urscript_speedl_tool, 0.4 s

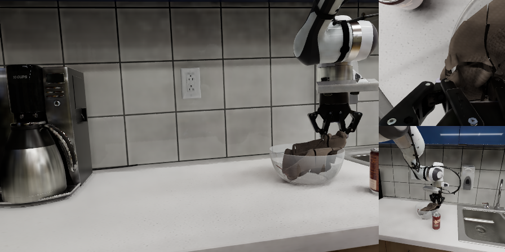R 410 143 735, -1 100 0, -96 0 27, 37. Camera 244, 0 10 100, 100 5 0

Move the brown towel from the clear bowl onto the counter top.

speedl(in_tool([-0.004, 0.002, 0.000, 0.03, -0.01, 0.01]), a=5)
rq_move(147)
